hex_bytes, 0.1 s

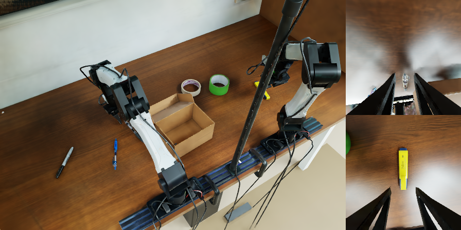R 426 976 977, -8 97 22, 95 1 32, 49. L -204 1029 829, 29 93 -22, 79 -10 61, 35. Camera 1045, 0 77 64, 100 0 0

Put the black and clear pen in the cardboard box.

8008008008008008007B87B38047C28148207FC9E5
